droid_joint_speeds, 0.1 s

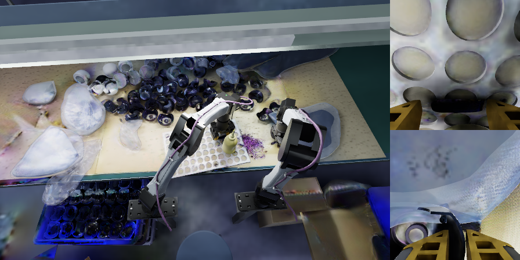R joints -23 97 57 -43 13 62, 268 -381 37, 1 -25 -97, -100 -8 1, 10. L joints -44 143 124 -76 7 -57, 317 -103 21, -15 -2 -99, 23 -97 -1, 51. Camera -160 41 921, 50 -1 -86, -6 -100 -2

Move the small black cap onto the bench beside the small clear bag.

[0.00, 0.00, 0.00, -0.01, 0.01, 0.00, 1.00, 0.02, -0.03, -0.06, 0.04, 0.01, -0.02, 0.90]
